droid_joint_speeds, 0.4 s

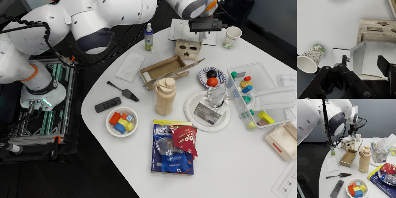R joints -9 56 40 -66 -30 128 -52, 795 244 204, 23 20 -95, -96 22 -18, 61. Camera 468 -508 918, 3 46 -88, 100 -6 0

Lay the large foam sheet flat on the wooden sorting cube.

[-0.26, -0.44, 0.20, -0.55, 0.10, 0.06, 0.11, 0.24]
